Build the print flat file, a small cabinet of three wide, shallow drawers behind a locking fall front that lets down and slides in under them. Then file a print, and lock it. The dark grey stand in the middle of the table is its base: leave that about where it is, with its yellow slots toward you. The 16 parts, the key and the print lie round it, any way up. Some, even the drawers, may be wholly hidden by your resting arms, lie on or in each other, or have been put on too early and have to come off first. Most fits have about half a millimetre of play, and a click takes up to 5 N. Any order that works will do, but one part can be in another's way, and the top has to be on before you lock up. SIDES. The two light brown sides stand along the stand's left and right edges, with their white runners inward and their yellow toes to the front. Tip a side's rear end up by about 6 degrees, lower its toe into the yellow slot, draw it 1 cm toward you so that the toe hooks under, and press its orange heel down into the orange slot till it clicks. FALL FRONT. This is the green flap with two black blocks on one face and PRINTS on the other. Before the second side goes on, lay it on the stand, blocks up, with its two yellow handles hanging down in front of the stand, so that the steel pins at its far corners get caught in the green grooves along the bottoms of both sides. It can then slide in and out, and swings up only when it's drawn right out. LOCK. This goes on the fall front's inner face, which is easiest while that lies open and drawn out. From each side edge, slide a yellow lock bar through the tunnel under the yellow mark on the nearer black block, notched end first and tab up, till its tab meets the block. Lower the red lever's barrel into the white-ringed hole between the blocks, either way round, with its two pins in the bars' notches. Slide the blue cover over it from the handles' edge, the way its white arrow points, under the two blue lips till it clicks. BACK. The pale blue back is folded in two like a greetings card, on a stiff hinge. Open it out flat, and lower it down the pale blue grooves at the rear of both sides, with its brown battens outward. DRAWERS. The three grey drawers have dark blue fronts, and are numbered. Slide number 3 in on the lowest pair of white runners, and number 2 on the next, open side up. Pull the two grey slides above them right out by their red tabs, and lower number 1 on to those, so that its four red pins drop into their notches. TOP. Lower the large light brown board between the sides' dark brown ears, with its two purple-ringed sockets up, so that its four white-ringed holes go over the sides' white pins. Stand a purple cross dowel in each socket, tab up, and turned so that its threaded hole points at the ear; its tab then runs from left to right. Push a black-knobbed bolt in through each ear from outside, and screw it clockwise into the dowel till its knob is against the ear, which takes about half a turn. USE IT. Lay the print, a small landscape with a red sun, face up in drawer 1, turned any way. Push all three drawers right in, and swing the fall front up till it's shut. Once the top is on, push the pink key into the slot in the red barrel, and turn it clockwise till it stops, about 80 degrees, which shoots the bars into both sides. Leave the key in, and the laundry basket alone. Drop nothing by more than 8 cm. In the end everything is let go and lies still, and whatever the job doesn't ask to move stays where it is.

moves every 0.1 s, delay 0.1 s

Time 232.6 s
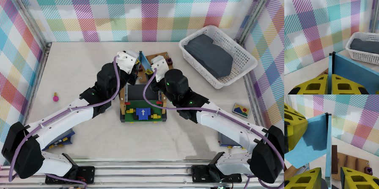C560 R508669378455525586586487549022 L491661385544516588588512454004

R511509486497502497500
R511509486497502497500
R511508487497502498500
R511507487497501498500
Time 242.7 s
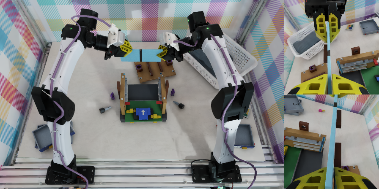C560 R513670396414550508493473596005 L488659393592539504494524403004

R501498502
R500498502
R500498502
R499498502
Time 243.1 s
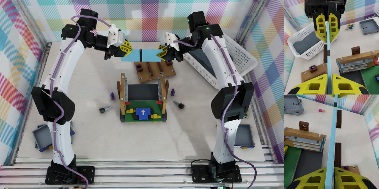C560 R513670396414550508493473596005 L488659393592539504494525403005

R499498501
R499498501500501501525
R500498501500501501525
R500498503501501501517 L501499499497499500497
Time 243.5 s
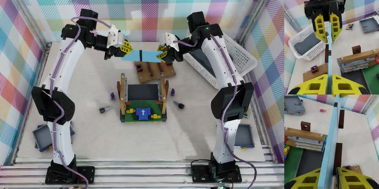C560 R513671395414551506492475597029 L488660392592539503490529405004

R500497503 L499498502494496500497
R500497503 L499497503494496500497
R500497503 L499497503494496500497
R507493502 L499497503495496500497
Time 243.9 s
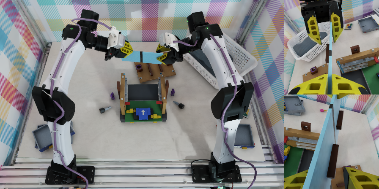C560 R513671395414551506493476597029 L488660392592539503491529405004

R514490502 L499497503496497500497
R518487501 L499498502497497500497
R521486500 L498498502498498501497
R521488499 L497500502498498501497
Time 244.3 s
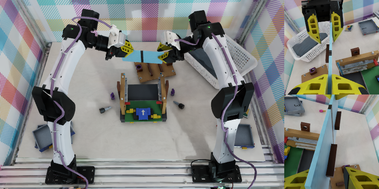C560 R515668396414550507494475597029 L489659393593537503492526404004

R519491498 L496501501
R517494498 L496505501498498502497
R515495497 L497505501
R514495498 L497505501
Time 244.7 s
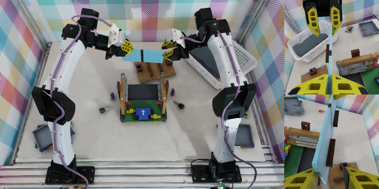C560 R519666396414550508494474596030 L489658393593537503493525403004

R515494498 L497504501
R512495498 L498504501
R510496498 L499503501
R503500493 L500499503503500500497
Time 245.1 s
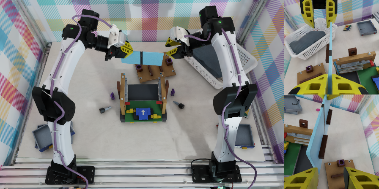C560 R523664398414550512496471596030 L489660392592540502493520402004

R499501491497497500500 L500496503504500499497
R498501491497497500500 L501496503504501499497
R498501491497497500500 L501496503504501499497
R499503491496498500500 L501495503504500499497
